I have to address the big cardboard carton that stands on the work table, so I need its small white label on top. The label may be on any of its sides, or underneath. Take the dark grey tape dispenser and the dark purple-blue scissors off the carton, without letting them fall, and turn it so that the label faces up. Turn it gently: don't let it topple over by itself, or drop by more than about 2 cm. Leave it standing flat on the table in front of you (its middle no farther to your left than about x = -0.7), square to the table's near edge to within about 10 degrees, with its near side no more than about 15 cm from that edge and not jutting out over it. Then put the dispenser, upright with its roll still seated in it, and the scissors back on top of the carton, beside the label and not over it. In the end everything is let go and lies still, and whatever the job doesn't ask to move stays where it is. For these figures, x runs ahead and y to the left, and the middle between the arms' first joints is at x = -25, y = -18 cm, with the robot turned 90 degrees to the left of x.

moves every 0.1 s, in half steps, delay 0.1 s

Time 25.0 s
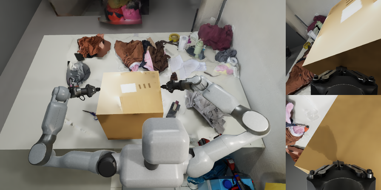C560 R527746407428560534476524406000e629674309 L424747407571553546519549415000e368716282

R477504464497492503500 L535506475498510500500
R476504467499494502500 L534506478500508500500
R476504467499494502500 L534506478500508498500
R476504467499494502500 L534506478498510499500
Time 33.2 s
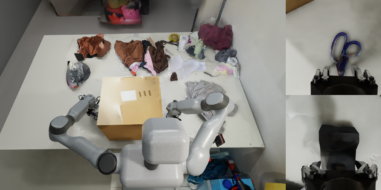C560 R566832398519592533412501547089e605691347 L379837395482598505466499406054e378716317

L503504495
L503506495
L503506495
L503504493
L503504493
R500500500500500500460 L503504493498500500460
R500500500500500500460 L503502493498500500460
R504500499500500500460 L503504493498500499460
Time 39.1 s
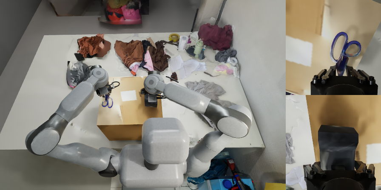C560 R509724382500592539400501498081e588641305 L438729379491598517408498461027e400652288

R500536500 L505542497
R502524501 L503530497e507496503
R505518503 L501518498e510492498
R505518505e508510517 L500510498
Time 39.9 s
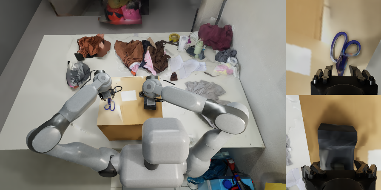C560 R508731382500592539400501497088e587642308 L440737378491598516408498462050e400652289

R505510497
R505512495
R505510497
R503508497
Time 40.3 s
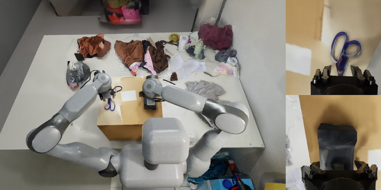C560 R508731382500592539400501497089e587642308 L440737378492598516407498462053e400653289

R502504500
hold
hold
hold
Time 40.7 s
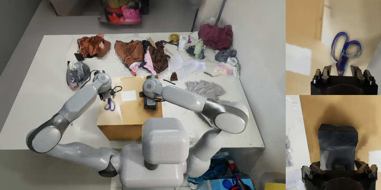C560 R508732382500592538400501497089e587642308 L440737378492598516407498462053e400652289

hold
R501488494 L500488498
R499474488 L501476498
R497438478 L501448494
R497410470 L504426491
R495396468 L504414493
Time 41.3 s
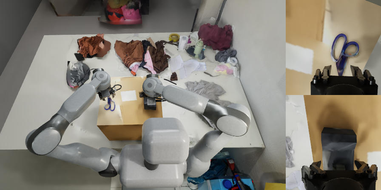C560 R509725378501593536400502498089e588641305 L441731377493599515407499462053e402651286

R495398468 L503416493
R496424476 L501436496e531476476
R495446487 L501456498e528478481
R499474494e492490473 L498482499
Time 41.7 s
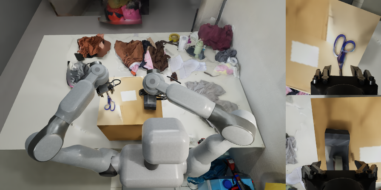C560 R509709372501593537400502498089e588639298 L442717375493599516407499462053e406647282

R498488499e491492480 L496494501
R500496502
hold
hold
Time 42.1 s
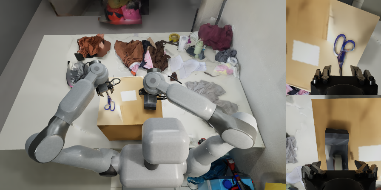C560 R508707371500593538400501497089e588638295 L442715375493598516407499462053e407646281

hold
hold
hold
hold
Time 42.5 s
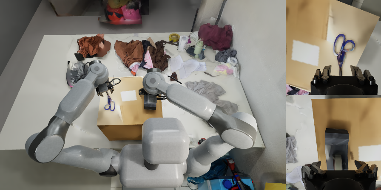C560 R508707371500593538400501497089e587638295 L442715375492598516407499462053e408646281

hold
hold
hold
hold
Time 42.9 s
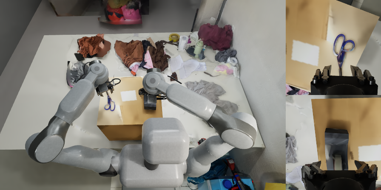C560 R508707372500593538400501497089e587638295 L442715375492598516407499462053e408646281

hold
hold
hold
hold
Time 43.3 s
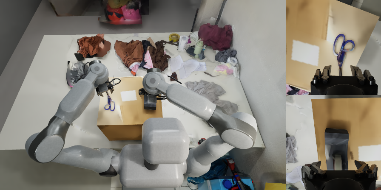C560 R508707372500593538400501497089e587638295 L442715375492598516408499462053e408646281

done
